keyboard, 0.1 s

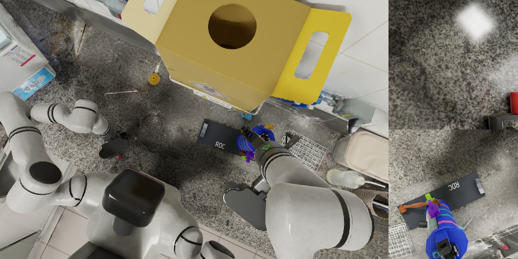R 147 540 42, 5 95 32, -76 -17 62, 41. L -309 915 43, -2 98 -21, -90 -11 -43, 27. Camera 933, 0 99 11, 100 0 0

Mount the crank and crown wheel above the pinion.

R> a13 f2 w4 i1 e4 j2 x1 L> r1
